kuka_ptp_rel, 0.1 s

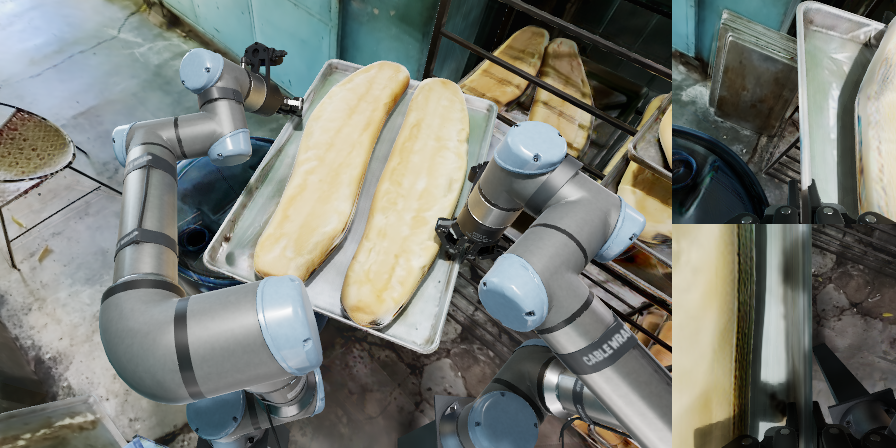R joints -43 -58 -105 -105 91 64, 272 -174 368, 1 3 -100, -31 -95 -3, 12. L joints -72 -89 -99 -57 56 21, 628 179 372, 50 -43 -75, -29 -90 32, 8. Camera -97 45 1063, 52 2 -85, 6 -100 1

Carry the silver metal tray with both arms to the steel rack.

R: PTP_REL {A1 0.30, A2 0.50, A3 -0.16, A4 -0.32, A5 0.04, A6 1.05}
R: GRIP(0.0)
L: PTP_REL {A1 -0.50, A2 -0.15, A3 0.01, A4 0.35, A5 -0.12, A6 0.03}
L: GRIP(0.2)
